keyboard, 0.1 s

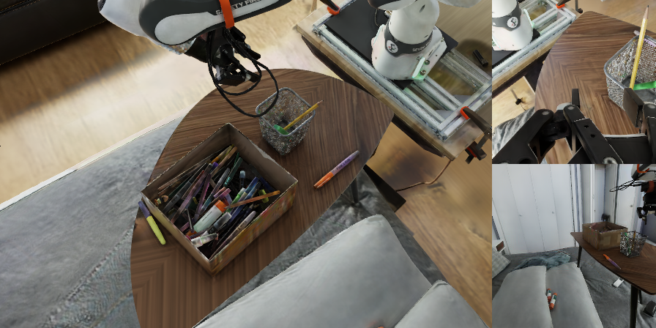R 26 915 699, 76 65 4, 0 7 -100, 49. Camera 1075, 1 89 46, 100 -1 0

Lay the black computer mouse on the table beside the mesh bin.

> a5 f3 w9 e1 j2 z9
